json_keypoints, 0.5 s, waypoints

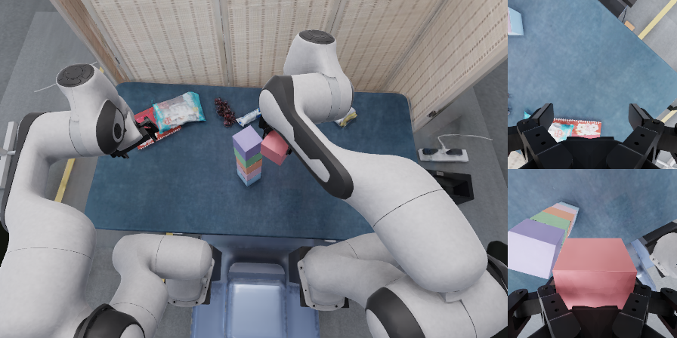R 313 -51 408, -22 15 -96, -54 -84 0, 65. L 311 360 365, 1 0 -100, -61 79 0, 85. Camera -39 12 1123, 36 0 -93, 3 -100 0
{"right": {"points": [339.2, -68.0, 523.7, 335.6, -14.7, 408.1, 289.7, -86.3, 407.8]}, "left": {"points": [310.3, 359.3, 485.1, 279.1, 401.2, 365.0, 343.0, 317.9, 365.2]}}

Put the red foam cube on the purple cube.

{"right": {"points": [362.1, -24.8, 535.1, 352.3, 13.0, 419.4, 323.2, -21.5, 419.4]}, "left": {"points": [310.6, 359.1, 485.0, 279.3, 401.2, 365.0, 343.2, 317.8, 365.0]}}
